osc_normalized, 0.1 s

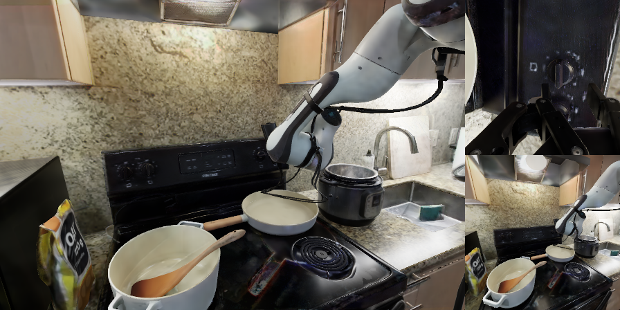R 727 -95 246, 87 -8 -49, 49 1 87, 44. Camera 11 438 464, 86 -44 -26, -46 -89 -3

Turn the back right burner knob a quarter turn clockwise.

[-0.002, 0.000, 0.002, 0.000, 0.000, 0.000, -0.01]
